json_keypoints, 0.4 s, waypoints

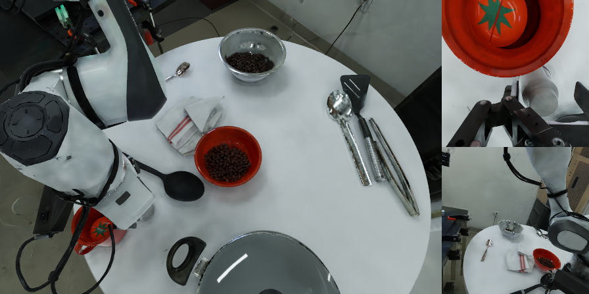R 591 -310 48, -3 1 -100, -73 69 2, 60. Camera 812 -285 579, -30 34 -89, 75 67 0
{"arm": {"points": [593.8, -310.9, 168.3, 619.7, -337.5, 47.4, 561.6, -282.6, 49.2]}}

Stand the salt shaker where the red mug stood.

{"arm": {"points": [597.5, -313.0, 164.0, 626.1, -340.9, 43.9, 568.0, -285.6, 44.0]}}
